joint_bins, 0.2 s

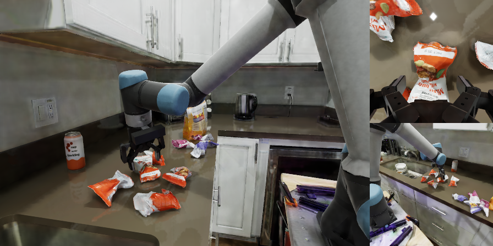R joints -189 -69 109 -136 -104 -155, 584 -17 46, 6 -26 -96, 58 80 -17, 81. Camera 237 513 321, 35 -91 -21, -93 -36 1

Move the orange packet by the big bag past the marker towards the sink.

128 125 126 133 128 128 255
